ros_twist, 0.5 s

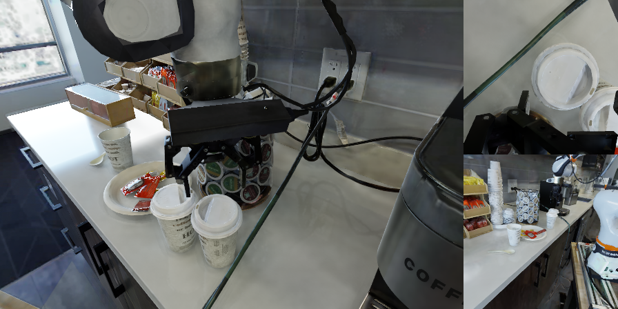R 318 -440 170, 0 1 -100, -60 80 0, 89. Camera 2 -615 456, 78 35 -52, 40 -92 -3

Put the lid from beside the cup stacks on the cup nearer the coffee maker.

twist: {linear: {x: -0.009, y: -0.003, z: -0.048}, angular: {x: 0.10, y: -0.12, z: 0.01}}
gripper: {position: 0.089}
